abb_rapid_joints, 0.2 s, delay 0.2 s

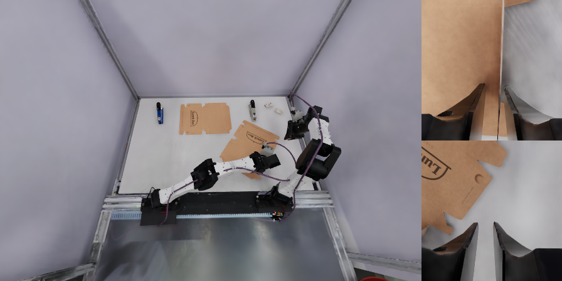R joints -28 99 79 -53 -19 -23, 334 -427 109, 39 17 -91, 2 -98 -18, 19. L joints -76 150 136 -53 -24 -39, 190 -233 22, 48 -25 -84, -52 -85 -4, 21. Camera -140 39 951, 49 -1 -87, -3 -100 0
T_ROB_R: MoveAbsJ [-27.7,99.1,78.8,-52.6,-18.7,-23.2], vmax, fine, tool0;
T_ROB_R: g_MoveTo 19.2;
T_ROB_L: MoveAbsJ [-76.5,149.6,135.6,-53.0,-23.8,-38.7], vmax, fine, tool0;
T_ROB_L: g_MoveTo 21.2;

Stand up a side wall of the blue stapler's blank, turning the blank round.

T_ROB_R: g_MoveTo 20.0;
T_ROB_L: MoveAbsJ [-76.8,149.1,146.3,-60.2,-22.9,-39.3], vmax, fine, tool0;
T_ROB_L: g_MoveTo 45.7;
